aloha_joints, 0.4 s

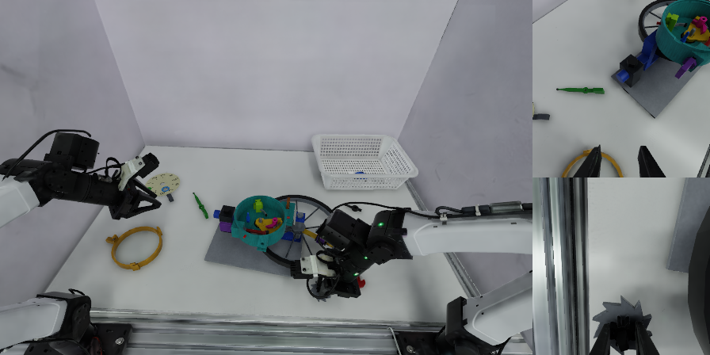R joints 61 82 45 -36 -10 -28, 113 -136 65, -1 33 -94, 100 1 -1, 21. L joints -6 57 50 -45 34 37, 247 282 211, 44 -60 -67, -81 -59 -1, 25. Camera -174 11 666, 75 0 -66, 2 -100 2
[-0.098, 1.003, 0.870, -0.792, 0.592, 0.644, 0.26, 1.063, 1.437, 0.784, -0.623, -0.174, -0.490, 0.22]

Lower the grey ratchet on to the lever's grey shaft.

[-0.098, 1.003, 0.870, -0.792, 0.592, 0.644, 0.25, 1.215, 1.450, 1.221, -1.020, -0.083, -0.227, 0.00]
